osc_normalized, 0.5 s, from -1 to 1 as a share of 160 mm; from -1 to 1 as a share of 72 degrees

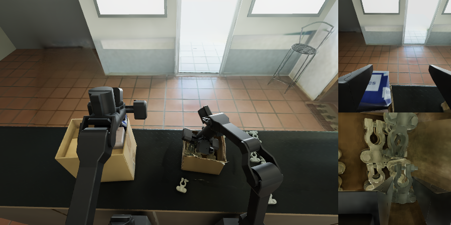R 368 -52 73, 6 38 -92, 11 92 38, 24. L 361 236 382, 93 2 -38, 2 -100 -1, 86. Camera -67 55 797, 68 2 -74, 2 -100 -1

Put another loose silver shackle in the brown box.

[0.002, 0.001, -0.049, -0.003, 0.010, -0.005, 0.15, 0.000, 0.000, 0.000, 0.000, 0.000, 0.000, -1.00]
